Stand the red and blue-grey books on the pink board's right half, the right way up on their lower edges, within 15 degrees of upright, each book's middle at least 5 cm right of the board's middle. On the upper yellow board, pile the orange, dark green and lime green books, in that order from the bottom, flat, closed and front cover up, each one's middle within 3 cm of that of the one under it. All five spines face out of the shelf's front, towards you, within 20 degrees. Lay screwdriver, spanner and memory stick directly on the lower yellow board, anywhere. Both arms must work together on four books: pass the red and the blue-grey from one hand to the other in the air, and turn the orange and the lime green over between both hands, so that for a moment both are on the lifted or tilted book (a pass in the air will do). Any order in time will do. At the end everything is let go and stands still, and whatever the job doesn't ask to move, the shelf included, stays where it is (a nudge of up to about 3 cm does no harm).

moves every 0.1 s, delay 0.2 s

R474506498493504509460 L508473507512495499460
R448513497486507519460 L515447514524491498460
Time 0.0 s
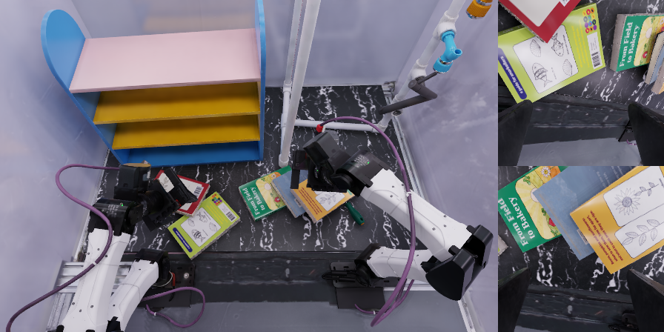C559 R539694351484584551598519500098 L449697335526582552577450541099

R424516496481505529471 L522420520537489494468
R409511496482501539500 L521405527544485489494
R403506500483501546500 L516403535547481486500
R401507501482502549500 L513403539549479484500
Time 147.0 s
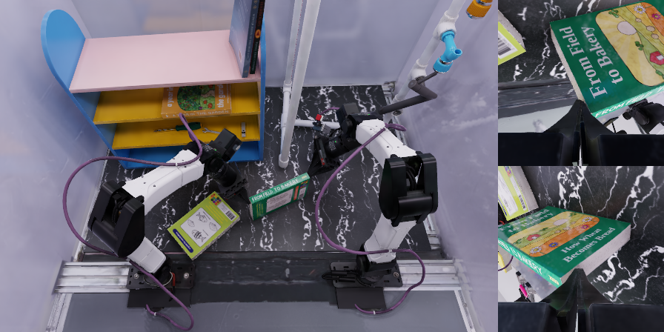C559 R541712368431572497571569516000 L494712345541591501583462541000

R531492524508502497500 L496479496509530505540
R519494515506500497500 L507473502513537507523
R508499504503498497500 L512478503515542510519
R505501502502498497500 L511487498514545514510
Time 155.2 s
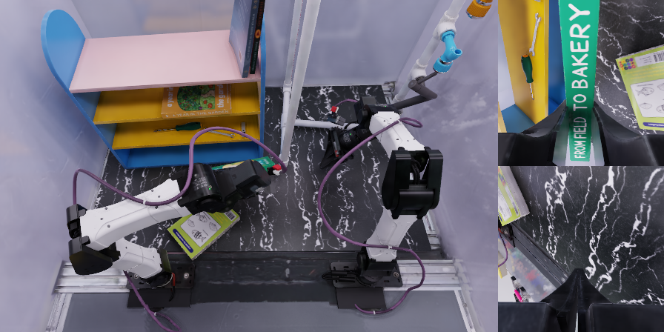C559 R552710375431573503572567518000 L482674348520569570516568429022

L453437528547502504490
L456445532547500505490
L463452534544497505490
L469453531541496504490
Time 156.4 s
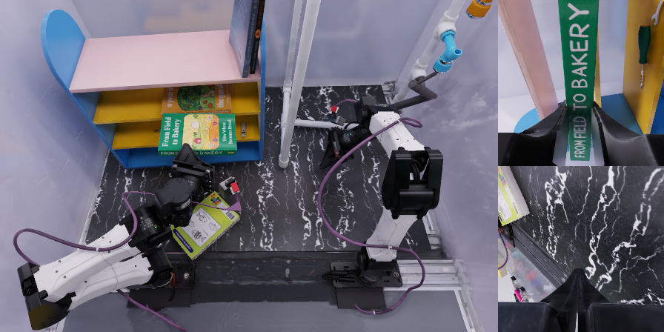C559 R552710375431573503572567518000 L458662362522512597490599490022

L495468499509500491490
L496473499508500491490
L498478499506500493490
L498483499504500494490
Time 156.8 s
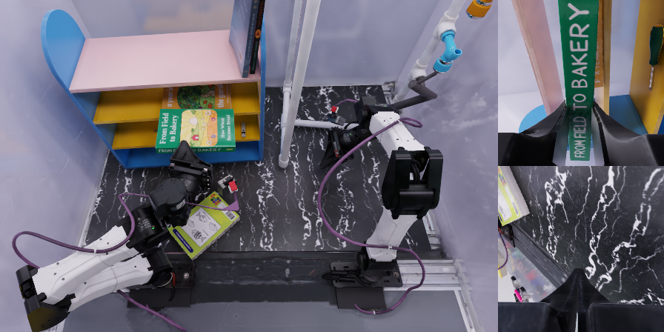C559 R552710375431573503572567518000 L457658362522507597493600495022

L500488499502500496490
L500494500
hold
L501503500
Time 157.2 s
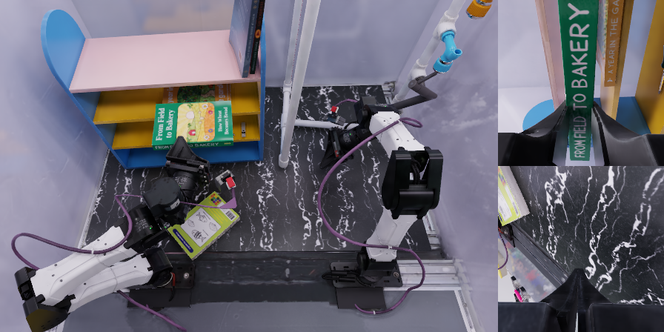C559 R552710375431573503572567518000 L457652362522500598499600500022

L501504500
L501504500
L500503500
L499503500
L500503500
L500503500
L500503500
L500502500
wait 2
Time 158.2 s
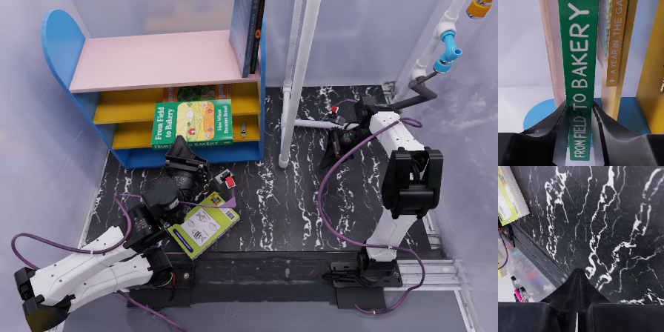C559 R552710375431573503572567518000 L457652362522501598499600499022

hold
hold
L497500514498501499490
L494499528496501499490
L494499541497501499490
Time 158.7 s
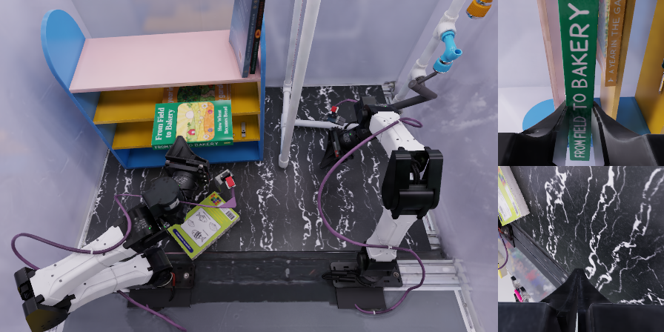C559 R552710375431573503572567518000 L456653362522501598499600499022

L502501546497504499490
L512504541499508500490
L515499540501510498490
L514491537504509496490
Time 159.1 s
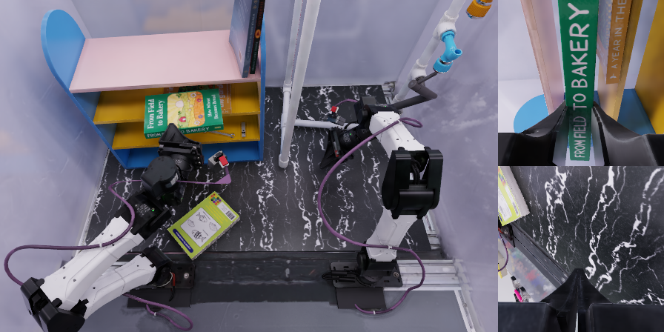C559 R552710375431572503572567518000 L451656376515509598497600491022

L510485534506507496490
L509486526506506497490
L508490520506505497490
L506493515506505498490
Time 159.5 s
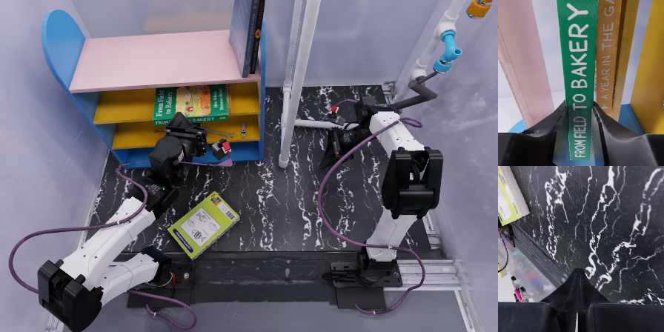C559 R552710375431572503572567518000 L452658386519511598498599489022

L505495514506504498490
L504496513505503499490
L504499508505502499490
L503501505504502500490
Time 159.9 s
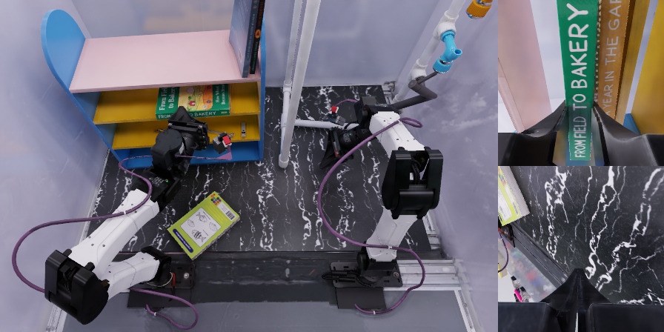C559 R552710375431572503572567518000 L453658391521510597499600490022

L502504502504502500490
L502507501504502500490
L502508501504502500490
L502506501503502500490
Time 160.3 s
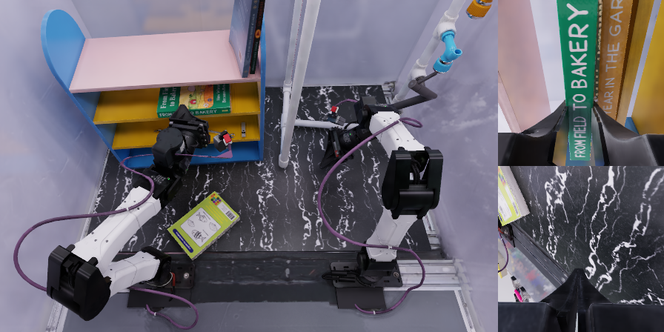C559 R552710375431572503572567518000 L454659392521508597500600492022

L502506501
L502505501
L502505501
L502505501
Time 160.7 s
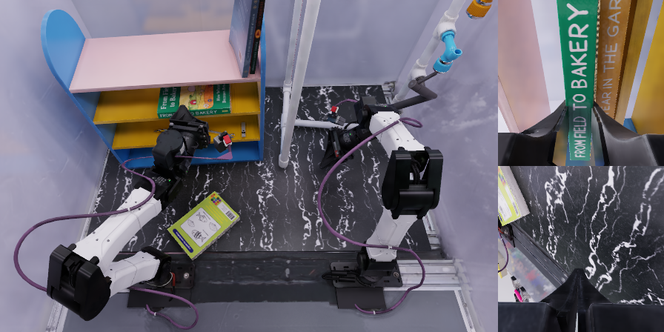C559 R552710375431572503572567518000 L454659392522507597500600493022

L502505501
L502505501
L502504501
L502504500
L502503500
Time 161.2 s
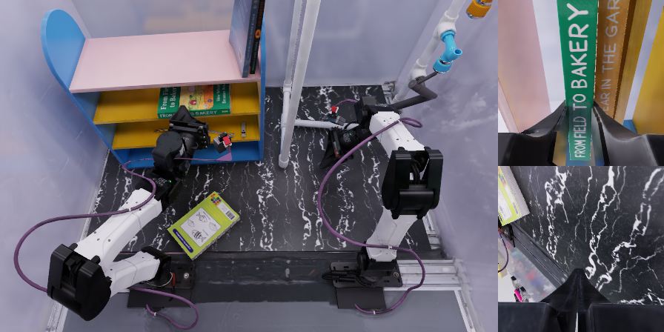C559 R552710375431572503572567518000 L454660393522505597500600495022

L502503500
L501502500
L501502500
L501502500
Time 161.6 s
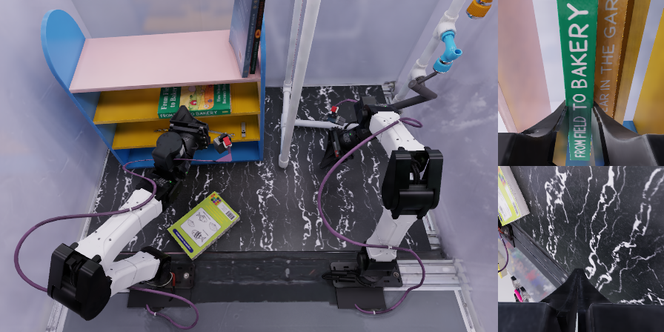C559 R552710375431572503572567518000 L454660393523505597500600495022

L501502500
L501502500
L501502500
L501502500
L501502500
L501502500
L500502500
L500502500
L500502500
L500502500
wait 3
L500504500499500500540
L500507500499500500540
L500507500499500500540
L498507500499498501518
L497509490498498501514
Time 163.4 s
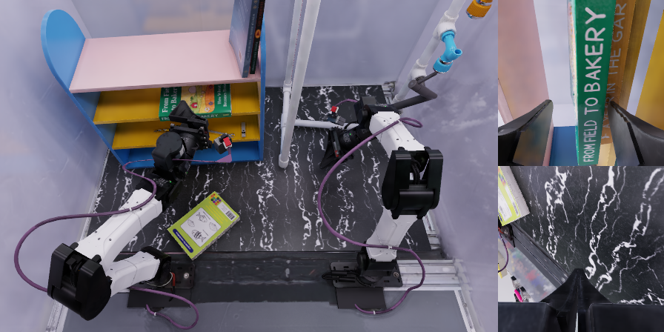C559 R552710375431572503572567518000 L455659393525504597501600496061

L497510481498497501509
L496510473498497501500
L497509468497496501500
L494512468496495502500
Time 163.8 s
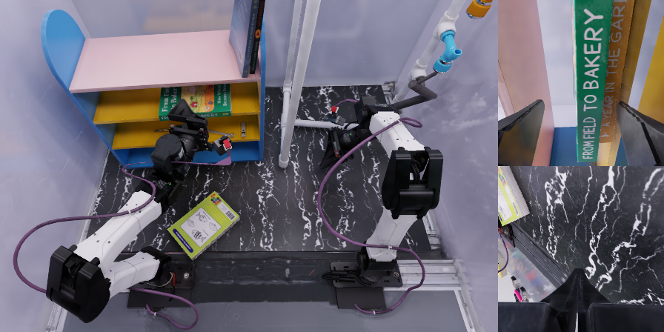C559 R552710375431572503572567518000 L456659390526502596501600497075

L492517470495494503500
L492521481492491491522
L493520491490489479522
L495518499488487467515
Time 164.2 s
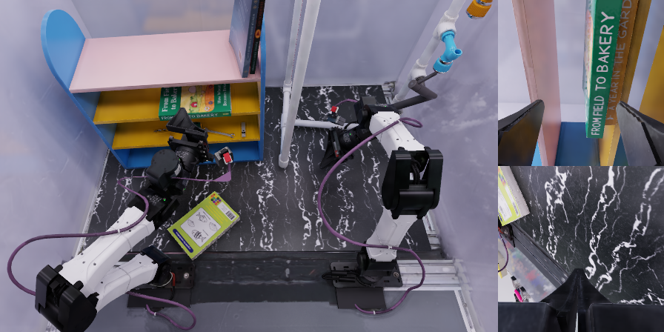C559 R552710375431572503572567518000 L457656379529498596504600501082

L495515501488486461500
L495508502490486456500
L495501501492486454500
L495500500492486453500
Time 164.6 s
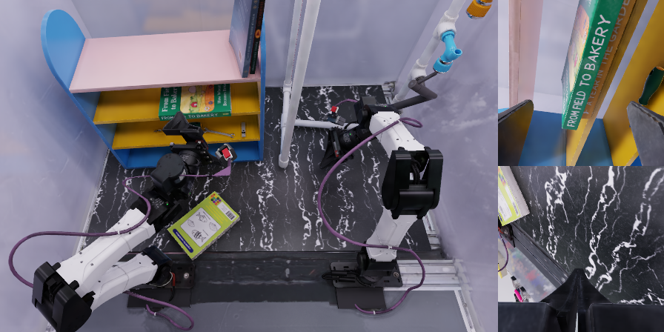C559 R552710375431572503572567518000 L458660379522500598535593492097

L496497499493486452500
L497499499493486452500
L497503499492486453500
L497507499491486454500
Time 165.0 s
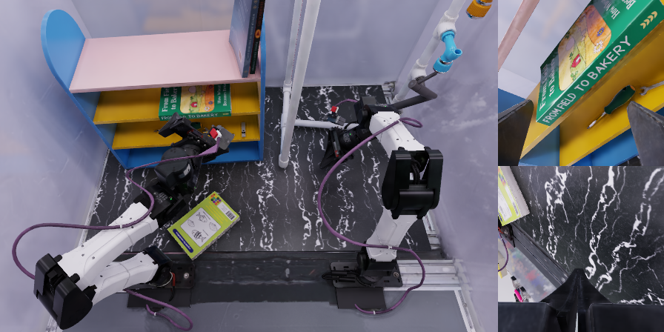C559 R552710375431572503572567518000 L459657380513497599573568493097

L498507498490486454500
L498507498491487458500
L498507498491488462500
L497509498492490471500
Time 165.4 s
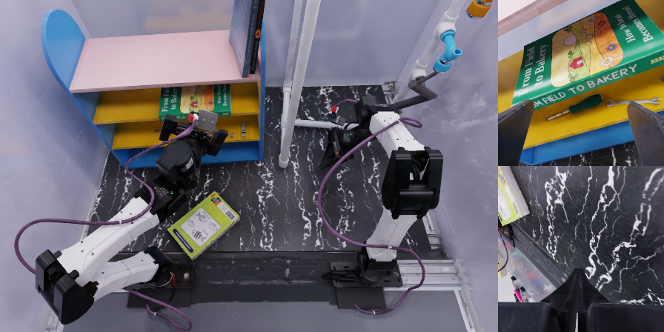C559 R552710375431572503572567518000 L460657380504499600594535496097

L496510497493491478500
L495510497494492487500
L493510498495493494500
L493508498496494498500
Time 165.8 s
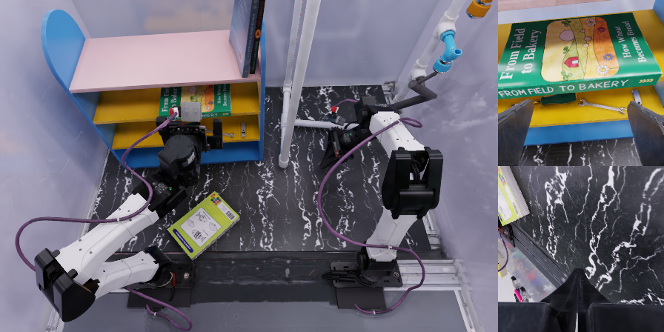C559 R552710375431572503572567518000 L461657380499503600600503500097

L493506498497495500500
L493506498497495501500
L492506498497495502500
L493505498497495502500
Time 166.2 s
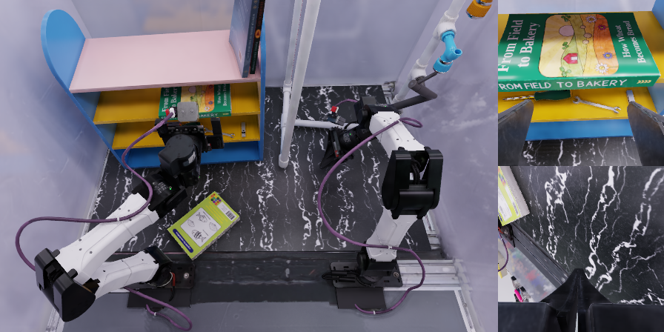C559 R552710375431572503572567518000 L461657380499504600600499501097

L495503499498497502500
L498501499
hold
hold
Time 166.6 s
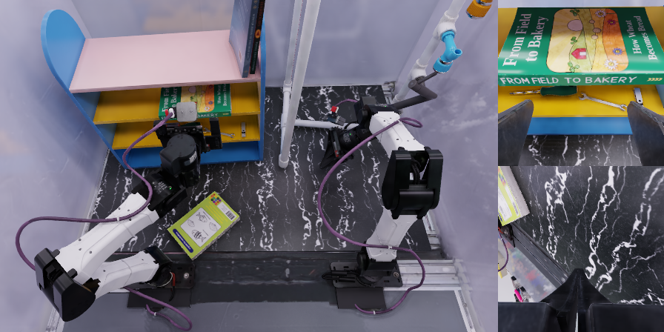C559 R552710375431572503572567518000 L459659380494507600600501506097

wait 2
L500499510
L500498520
L500498520
L499496521
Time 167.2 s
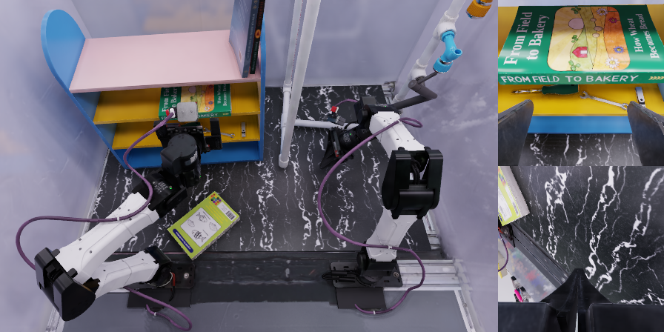C559 R552710375431572503572567518000 L460659381494508600600502506097

L500495519502502499500
L499491520503502498500
L499491520503502498500
L500493517503502499500
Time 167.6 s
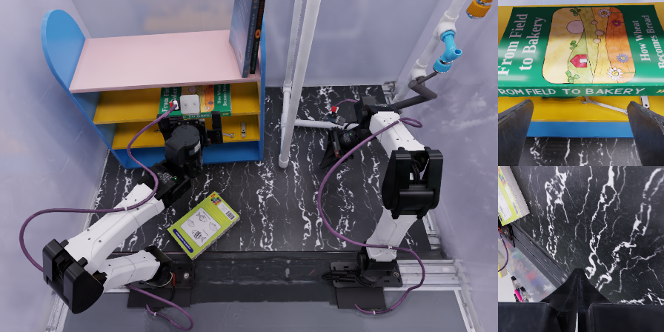C559 R552710375431572503572567518000 L459661386493510599600503507097

L500494512503502499500
L499494511503502499500
L499494512503502500500
L499494514503502500500
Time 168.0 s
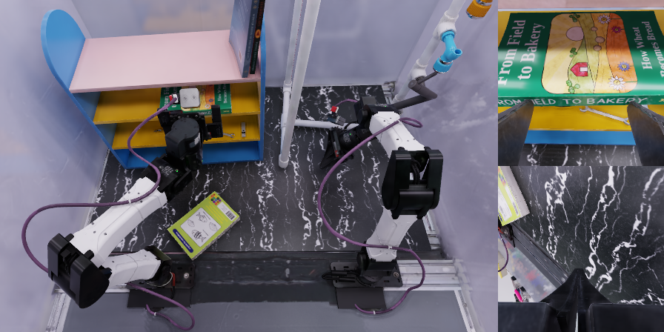C559 R552710375431572503572567518000 L459660390493509599600502507097

L499495515503502500500
L499495513
L499495509
L499495507
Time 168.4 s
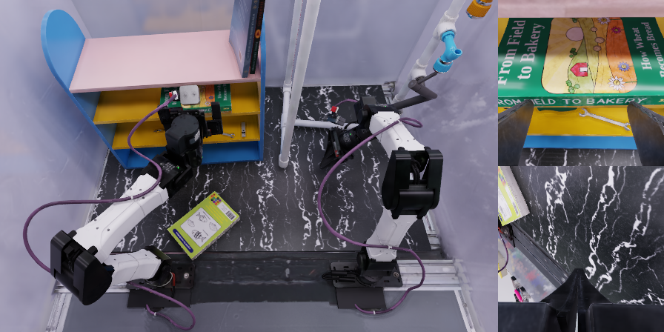C559 R552710375431572503572567518000 L459660393493509599600501507097

L499496506
L499496505
L499495505
L500497504
